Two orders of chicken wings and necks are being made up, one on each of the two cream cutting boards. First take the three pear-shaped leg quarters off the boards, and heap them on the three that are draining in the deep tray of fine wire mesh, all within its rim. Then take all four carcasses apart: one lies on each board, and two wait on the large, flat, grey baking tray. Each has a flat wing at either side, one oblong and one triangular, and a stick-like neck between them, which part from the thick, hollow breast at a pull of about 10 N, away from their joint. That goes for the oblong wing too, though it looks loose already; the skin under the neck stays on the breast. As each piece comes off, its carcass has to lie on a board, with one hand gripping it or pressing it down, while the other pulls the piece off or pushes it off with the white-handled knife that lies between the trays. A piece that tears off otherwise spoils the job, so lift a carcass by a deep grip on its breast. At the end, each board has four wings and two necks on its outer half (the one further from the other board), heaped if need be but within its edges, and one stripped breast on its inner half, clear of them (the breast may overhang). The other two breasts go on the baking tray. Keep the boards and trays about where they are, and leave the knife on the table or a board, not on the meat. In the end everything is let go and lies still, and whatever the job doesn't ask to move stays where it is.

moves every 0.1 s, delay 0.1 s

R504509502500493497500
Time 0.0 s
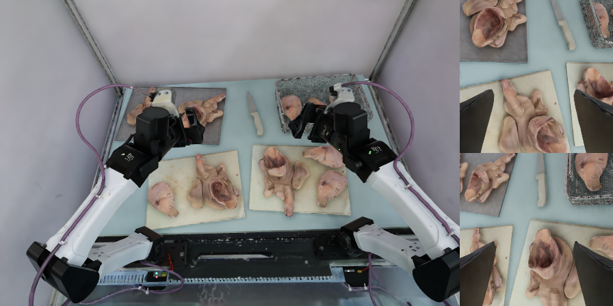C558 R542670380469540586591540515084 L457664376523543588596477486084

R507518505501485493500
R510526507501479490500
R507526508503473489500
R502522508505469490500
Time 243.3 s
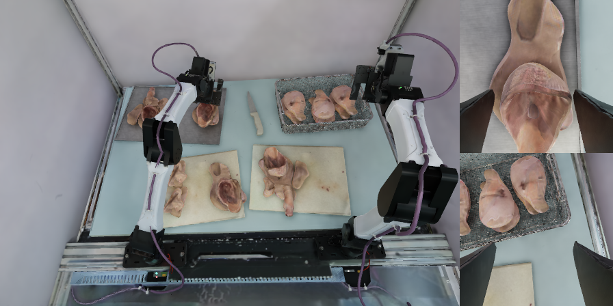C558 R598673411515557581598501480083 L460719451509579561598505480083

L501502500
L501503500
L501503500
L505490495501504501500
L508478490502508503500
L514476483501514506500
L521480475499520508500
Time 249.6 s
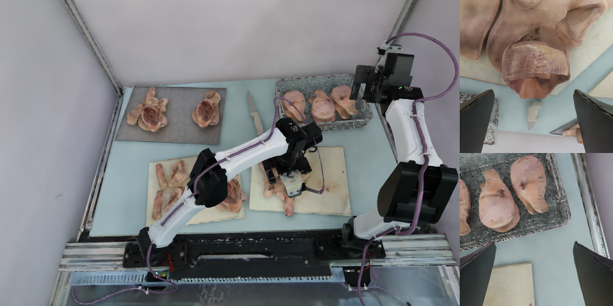C558 R598673411515557581598501480083 L528715370502600507404503474083

L500497501
L501497501
L501496501
L501496501
L501497501
L501497501
L501497501
L501497501
L500497500
L500497500
L500497500
L500497500
L500497500
L501503499495500497500
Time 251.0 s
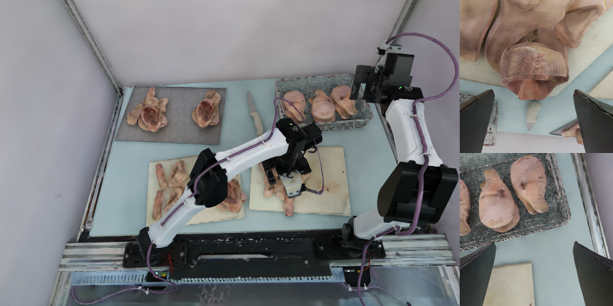C558 R598673411515557581598501480083 L527716370501600507404503474083

L503508497491500496500
L503513498488500495500
L503517500487500495500
L502522503488500496500
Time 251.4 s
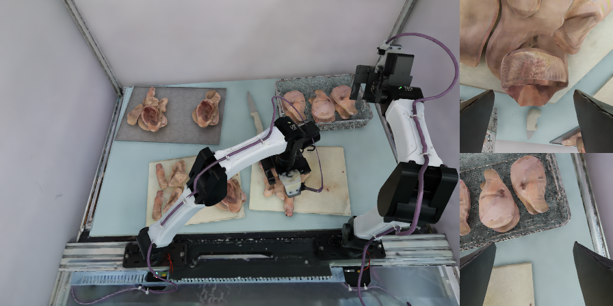C558 R598673411515557581598501480083 L527717369505600499404504473083

L502527505489501497500
L503527504492501498500
L504531504493501499500
L504533503493501500500
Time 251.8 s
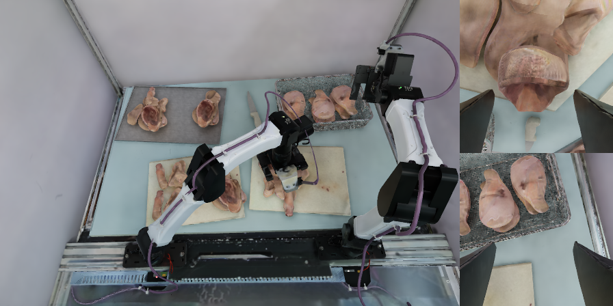C558 R598673411515557581598501480083 L527718371509599493404507473083

L503535502493501501500
L501534502493501502500
L502532502494500501500
L503530501494500501500
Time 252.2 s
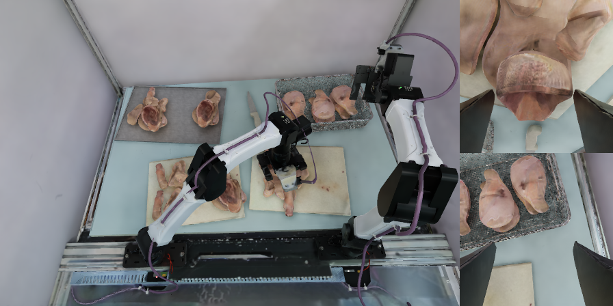C558 R598673411515557581598501480083 L527722372509599489404506474083

L503529501494500500500
L502530501494500500500
L502530501494500500500
L502528501495500501500
